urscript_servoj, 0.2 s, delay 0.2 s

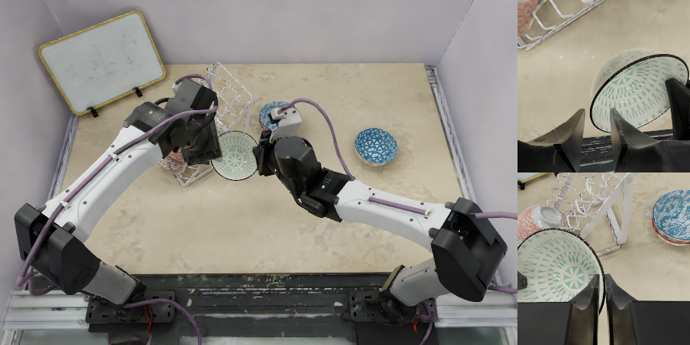R joints 50 84 53 11 22 23, 319 9 202, 84 44 -33, 37 -89 -25, 5. L joints -33 85 84 -58 -6 -42, 291 112 214, 46 -19 -87, 12 -95 27, 25. Camera -165 15 963, 48 -1 -87, 0 -100 1
servoj([0.8804, 1.4588, 0.9233, 0.1905, 0.3841, 0.3964]) # right
rq_move(241) # right
servoj([-0.5728, 1.4900, 1.4646, -1.0183, -0.0961, -0.7376]) # left
rq_move(181) # left

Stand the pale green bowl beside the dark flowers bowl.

servoj([0.8807, 1.4554, 0.9186, 0.2256, 0.3986, 0.4132]) # right
rq_move(255) # right
servoj([-0.5717, 1.4850, 1.4759, -1.0431, -0.1099, -0.7596]) # left
rq_move(178) # left
